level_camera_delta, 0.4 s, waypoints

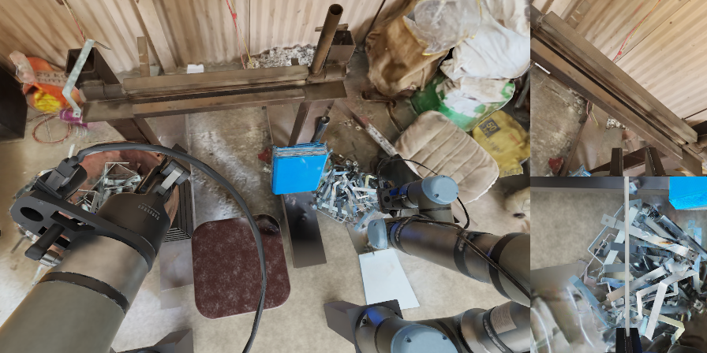R 484 917 248, -3 99 16, -15 -16 97, 2. L -115 370 163, 12 50 86, 69 -66 29, 19. Camera 1286, 6 94 34, 100 -6 0

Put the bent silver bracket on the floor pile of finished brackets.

R550620580489500498498 L500500500500500500501
